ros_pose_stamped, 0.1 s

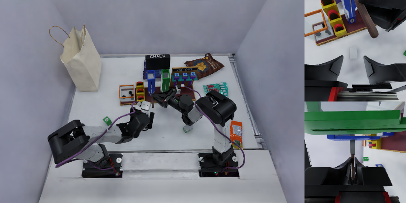R 330 27 138, 63 78 0, -1 0 -100, 12. L 230 87 70, 83 -25 -50, -29 -96 -1, 70. Camera -171 40 954, 49 0 -87, -1 -100 0
right_pose: {position: {x: 0.3296, y: 0.0274, z: 0.1382}, orientation: {x: -0.667, y: 0.239, z: -0.234, w: 0.666}}
right_gripper: {position: 0.0119}
left_pose: {position: {x: 0.2305, y: 0.0875, z: 0.0697}, orientation: {x: 0.857, y: -0.129, z: 0.494, w: 0.071}}
left_gripper: {position: 0.0703}

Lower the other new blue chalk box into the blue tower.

right_pose: {position: {x: 0.3295, y: 0.0274, z: 0.1382}, orientation: {x: -0.667, y: 0.240, z: -0.234, w: 0.666}}
right_gripper: {position: 0.0000}
left_pose: {position: {x: 0.2305, y: 0.0874, z: 0.0698}, orientation: {x: 0.857, y: -0.129, z: 0.494, w: 0.071}}
left_gripper: {position: 0.0705}
